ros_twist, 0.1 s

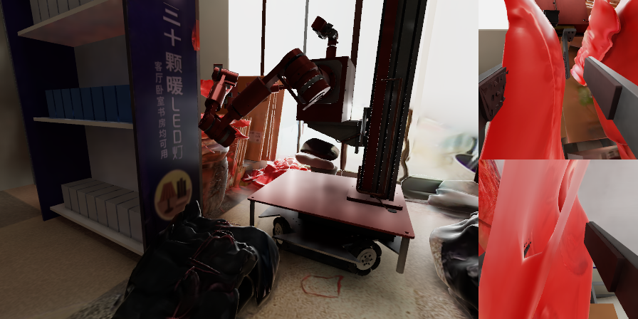R 647 -53 704, 35 94 0, 1 0 100, 47. L 543 23 719, 54 -83 -14, -7 12 -99, 56. Camera -194 1065 626, 49 -84 -22, -86 -51 1

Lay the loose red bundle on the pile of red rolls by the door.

right_twist: {linear: {x: 0.000, y: 0.001, z: 0.003}, angular: {x: 0.00, y: 0.00, z: 0.00}}
right_gripper: {position: 0.002}
left_twist: {linear: {x: 0.000, y: 0.001, z: 0.012}, angular: {x: -0.03, y: 0.01, z: 0.00}}
left_gripper: {position: 0.017}
